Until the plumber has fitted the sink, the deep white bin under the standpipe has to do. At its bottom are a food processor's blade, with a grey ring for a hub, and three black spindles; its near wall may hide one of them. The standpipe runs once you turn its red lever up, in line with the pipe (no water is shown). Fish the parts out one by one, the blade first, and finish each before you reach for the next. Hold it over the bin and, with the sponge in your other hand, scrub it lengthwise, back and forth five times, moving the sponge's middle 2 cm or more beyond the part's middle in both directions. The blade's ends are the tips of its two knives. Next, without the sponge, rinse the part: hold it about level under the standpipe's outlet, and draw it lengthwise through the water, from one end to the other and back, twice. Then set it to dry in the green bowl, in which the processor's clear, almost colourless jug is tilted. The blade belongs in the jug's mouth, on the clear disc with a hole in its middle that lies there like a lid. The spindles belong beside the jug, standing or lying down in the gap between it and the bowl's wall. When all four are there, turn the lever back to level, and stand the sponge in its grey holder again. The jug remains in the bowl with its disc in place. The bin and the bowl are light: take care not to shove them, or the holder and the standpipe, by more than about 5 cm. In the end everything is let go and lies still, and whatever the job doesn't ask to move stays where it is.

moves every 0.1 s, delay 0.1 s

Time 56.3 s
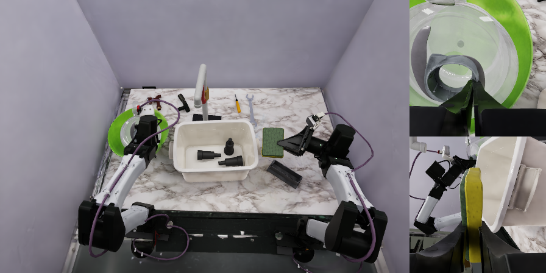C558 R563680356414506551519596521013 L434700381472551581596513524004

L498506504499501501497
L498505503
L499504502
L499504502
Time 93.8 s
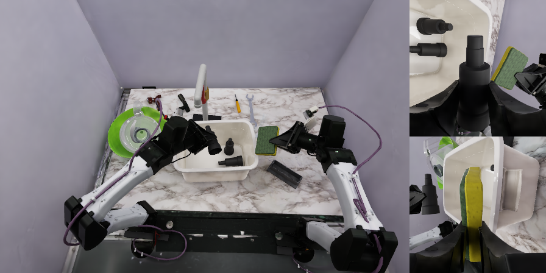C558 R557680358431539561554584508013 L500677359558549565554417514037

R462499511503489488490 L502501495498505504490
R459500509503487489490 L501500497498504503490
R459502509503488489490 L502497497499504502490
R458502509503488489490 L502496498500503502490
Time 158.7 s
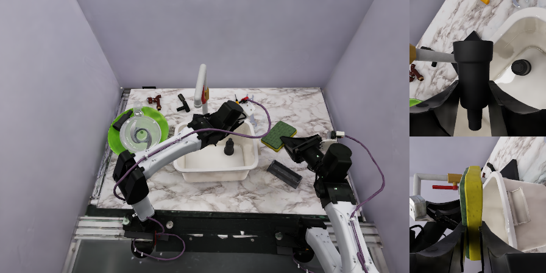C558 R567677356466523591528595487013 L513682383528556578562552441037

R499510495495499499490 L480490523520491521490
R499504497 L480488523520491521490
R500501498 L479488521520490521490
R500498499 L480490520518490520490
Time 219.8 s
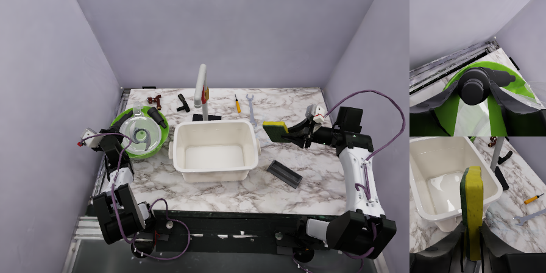C558 R564668358410518539538490592013 L391697381437511577559443556036

L501503500
L501503500
L501502500
L501502500
L501502500
L501502500
L500502500
hold
L499496501
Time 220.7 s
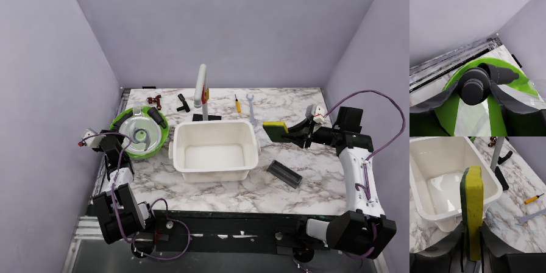C558 R564668358410518539538490592013 L391699381438513577559443557036

L500496501
L500496501
L499496501
L499496501
L499496501502500501516
L500496501502500501516
L504497490498498499516
L510498480494497498500
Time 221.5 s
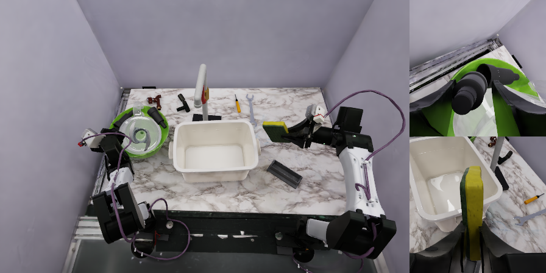C558 R564668358410518539538490592013 L391699381437513577559443558050

L519491473494498497500
L527484470496501497500
L525490474496501497500
L527492483498504495500
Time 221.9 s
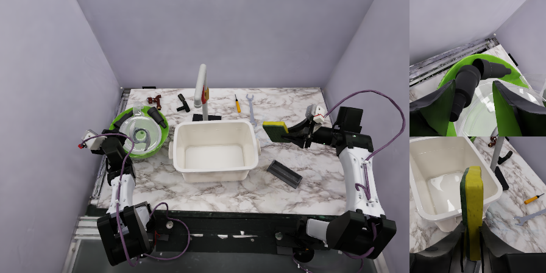C558 R564668358410518539538490592013 L397692375437512577560444557051

L530492492500507493500
L535485497504511492500
L526483499505508494500
L528476504509511493500
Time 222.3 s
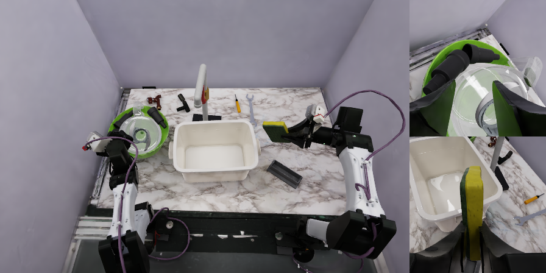C558 R564668358410518539538490592013 L406689371444513582562441551051

L532472510510514493500
L532472512511515493500
L538466515513517492490
L540463517514519491490
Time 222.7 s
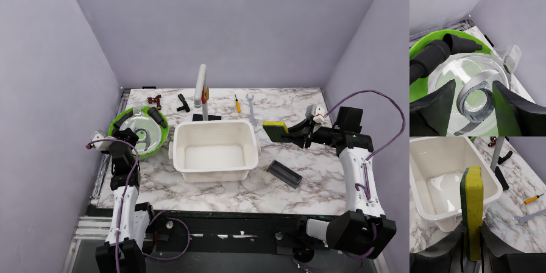C558 R564668358410518539538490592013 L413688373453512588564436543050

L536463515514517492492
R495493509492502503490 L537460518515518491489
R490486518485503505490 L540461519516519490490
R490485519485504504490 L535463516514517491493
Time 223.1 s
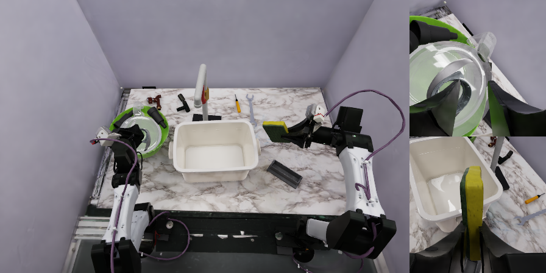C558 R564668359410517539538494592013 L422684378468509594565429529036

R485476525485504504490 L538461516515519491490
R483471527485505504490 L540457516516520490490
R485472525488505503490 L535458514515517491492
R482472528487506504490 L538459514515519490489
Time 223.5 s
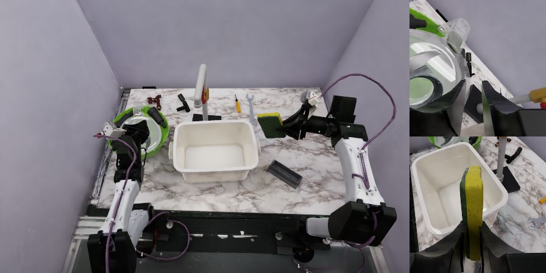C558 R558663366408518536538513592013 L433681384486504599562422512023

R481472529486507505490 L539457513515519490490
R481472527488507505490 L536458512514518491493
R479470530488507506490 L539458512514519491493
R478469531486508507490 L539457511515519490493
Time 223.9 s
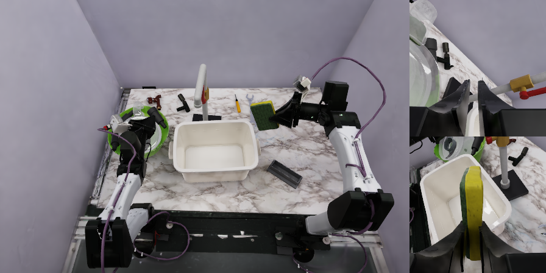C558 R553658372408519535539527588013 L441678387498500600557418501012

R478469530488508507490 L537459510514518490500
R475468532488509507490 L538459509514519490496
R474468531487509508490 L538457509514519490500
R475466532488509508490 L537456508514519490500
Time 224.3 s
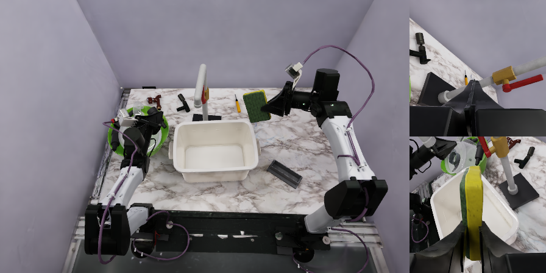C558 R545652380408518535540545580013 L451675392515493599549414487000

R473466533488510510490 L539457508514519490500
R473466533487511511490 L540457508514519490500
R473467531488511510490 L539458508513518490500
R471464532489511511490 L541460511512518491500
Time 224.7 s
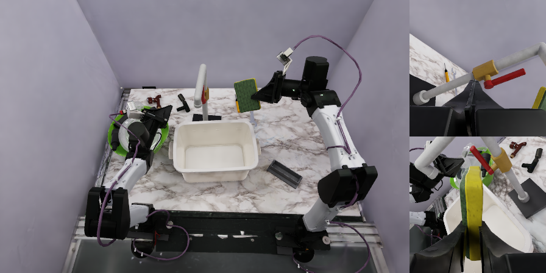C558 R537648388409516537539559571013 L460671396527487595541412476000

R469464532490511512490 L542461514511517491500
R471466529491510511490 L540464514510516491500
R472469528492510511490 L537468515509513493500
R474471525494510510490 L532471513507510494500
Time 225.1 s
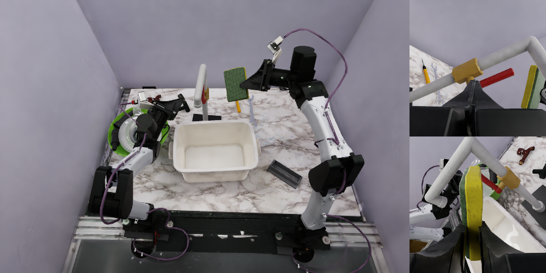C558 R527642397409513540536572559013 L473668403540480590530411467000

R477472522495509509490 L527472512507507496500
R480473519497508509490 L524474509506506496500
R487475514500507507490 L515477506505504497500
R489479510502506505490 L512478505504502497500
